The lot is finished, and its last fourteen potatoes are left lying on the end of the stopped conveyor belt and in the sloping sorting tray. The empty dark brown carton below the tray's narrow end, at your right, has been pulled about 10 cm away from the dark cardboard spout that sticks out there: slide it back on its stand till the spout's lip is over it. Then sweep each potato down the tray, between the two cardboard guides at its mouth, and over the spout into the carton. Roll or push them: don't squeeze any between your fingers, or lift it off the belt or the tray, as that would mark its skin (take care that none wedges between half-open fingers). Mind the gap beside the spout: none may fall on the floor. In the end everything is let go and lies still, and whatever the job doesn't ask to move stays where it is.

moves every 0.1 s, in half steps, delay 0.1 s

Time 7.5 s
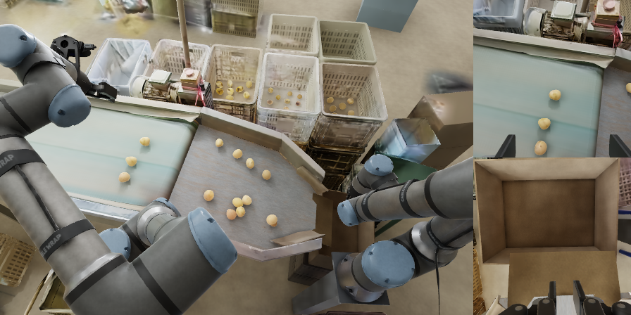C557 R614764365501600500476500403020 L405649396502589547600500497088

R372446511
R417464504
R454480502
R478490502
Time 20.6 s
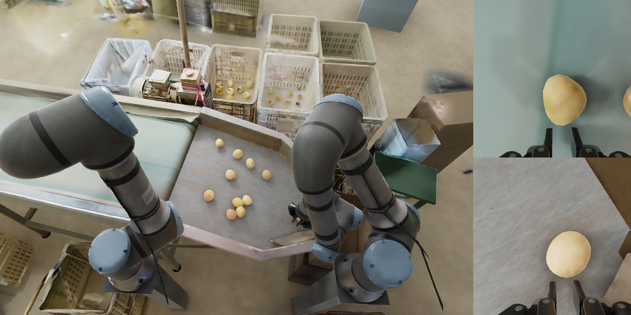C557 R574794357491600502569508428020 L388751408507600498490499400021

R584524526500508506500 L651492485
R586524527499514508500 L672490483
R582524525498530510500 L685488481
R580524526496544511500 L690488479
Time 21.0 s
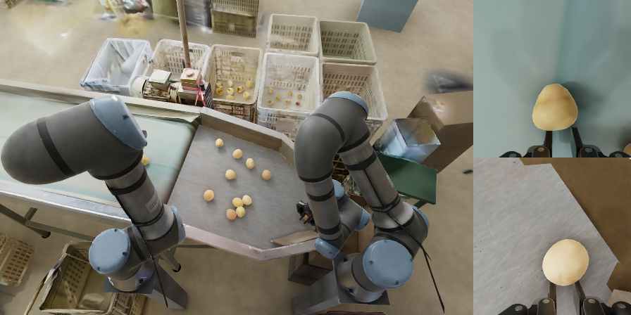C557 R584797360489599502565509425020 L406750406507600499491499400021

R572522525493558512500 L675490480
R566520523491568512500 L659490482
R562520522491576513500 L638492482
R559520520489580513500 L622492485
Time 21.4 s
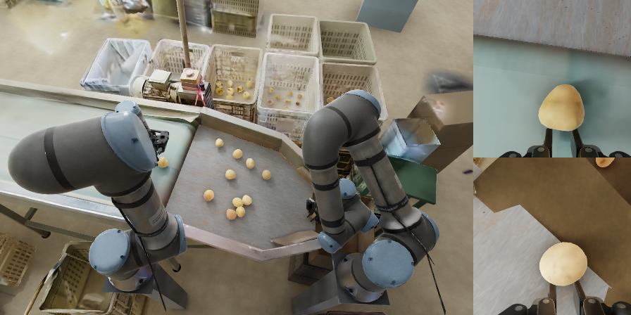C557 R592799364485599503545510411020 L426748404507600499491499400021

R559520519487582512500 L582462489
R560520517487582512500 L547432495
R564520512487580512500 L496412494498502499500
R567522509485578511500 L455400493
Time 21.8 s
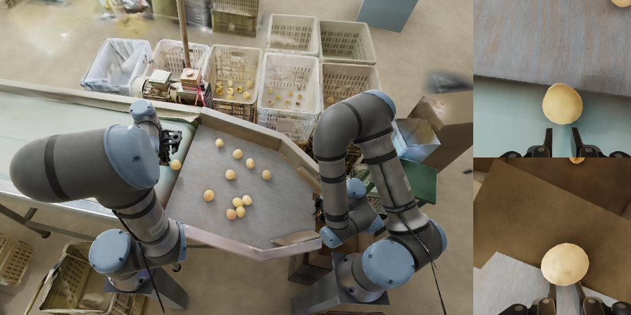C557 R599801366481598504511507401020 L435743403507600499491499400021

R575526501489562513500 L398422482500508500500
R581530495491548513500 L350448472500510500500
R593530487494530510500 L313474462500512500500
R600528481498518510500 L289494457500514500500
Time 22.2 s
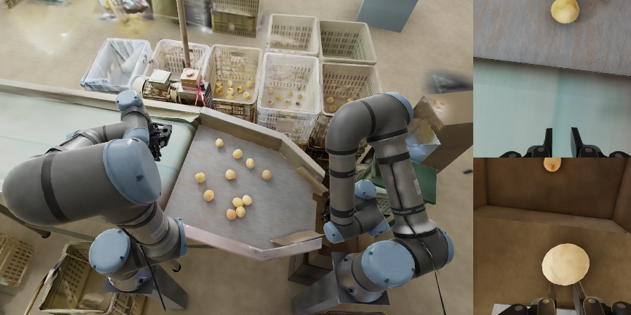C557 R608804366477597505486502401020 L422734401507600498487499401021

R590500479500508506500 L277506450500514500500
R576470480 L271510448500516500500
R520432497499504502500 L293512452501514498500
R466400515497504501500 L315512457501512498500
